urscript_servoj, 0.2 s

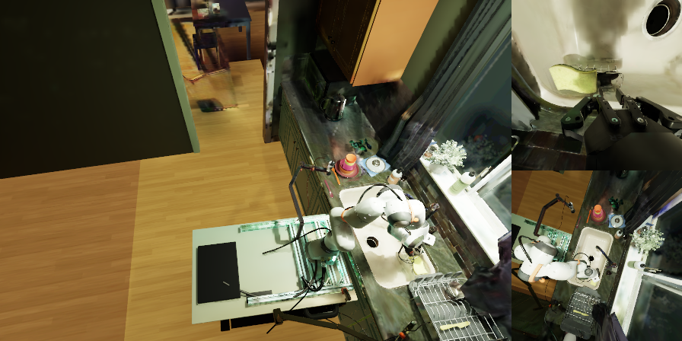R joints -4 22 -6 -138 -37 177 24, 551 -67 -19, 29 -13 -95, -1 99 -13, 35. Camera -558 -589 1702, 7 60 -80, 99 -12 0
servoj([-0.0771, 0.3754, -0.1123, -2.4046, -0.6516, 3.0885, 0.4272])
rq_move(153)

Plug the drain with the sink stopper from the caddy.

servoj([-0.0643, 0.3862, -0.1300, -2.3993, -0.6700, 3.1062, 0.4365])
rq_move(150)
